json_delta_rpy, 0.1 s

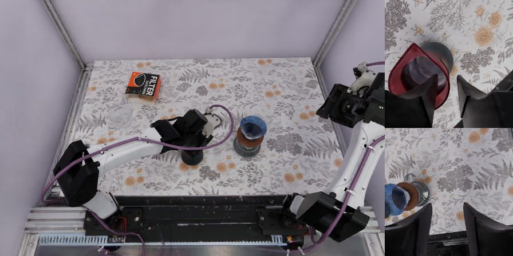R 259 -394 288, 70 0 -71, -24 -94 -24, 47. L 226 5 118, 36 -44 -82, -77 -64 0, 29. Camera -181 9 953, 51 2 -86, 0 -100 -2

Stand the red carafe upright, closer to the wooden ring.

{"right": {"grip": 0.52}, "left": {"position": {"x": 0.5, "y": -0.2, "z": 0.1}, "grip": 0.35}}
